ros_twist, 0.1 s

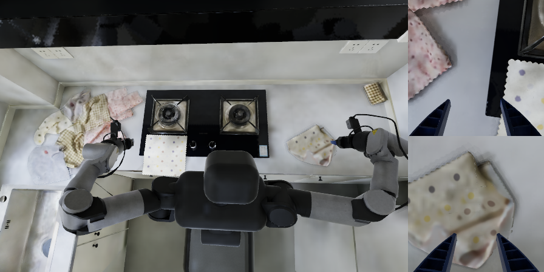R 287 -586 132, 28 10 -96, 8 -99 -8, 44. L 273 497 150, 42 8 -91, 15 -99 -1, 55. Camera 0 4 1196, 28 7 -96, 3 -100 -7

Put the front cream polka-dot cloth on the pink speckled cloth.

right_twist: {linear: {x: 0.000, y: 0.000, z: 0.000}, angular: {x: 0.00, y: 0.00, z: 0.00}}
right_gripper: {position: 0.045}
left_twist: {linear: {x: -0.034, y: -0.092, z: -0.112}, angular: {x: -0.07, y: 0.22, z: -0.29}}
left_gripper: {position: 0.056}
